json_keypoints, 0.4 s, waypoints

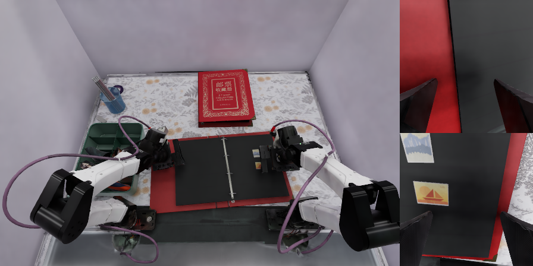R 194 -260 27, 31 9 -95, 8 -99 -7, 91. L 217 144 36, 41 -36 -84, 5 -91 41, 80. Camera -128 21 852, 52 2 -86, 0 -100 -2
{"right": {"points": [156.9, -271.3, 140.9, 189.5, -205.2, 31.2, 198.3, -315.5, 23.4]}, "left": {"points": [167.8, 187.2, 136.6, 219.8, 98.9, 56.7, 215.2, 189.5, 15.7]}}

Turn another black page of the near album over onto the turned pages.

{"right": {"points": [146.2, -260.5, 132.3, 171.3, -188.9, 23.7, 180.6, -299.8, 10.5]}, "left": {"points": [165.1, 186.8, 126.9, 215.2, 101.4, 42.6, 208.5, 193.9, 4.5]}}
